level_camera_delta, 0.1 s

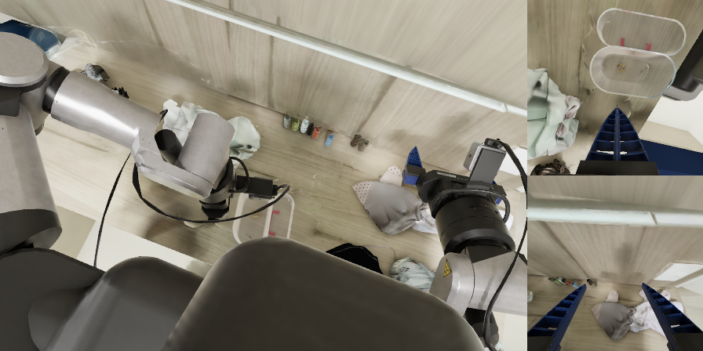R 339 650 203, 18 59 79, 97 1 -23, 102. L -90 801 156, 2 100 -5, -1 -5 -100, 0. Camera 906, 0 97 26, 100 0 0

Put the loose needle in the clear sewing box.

L545495482503514501499
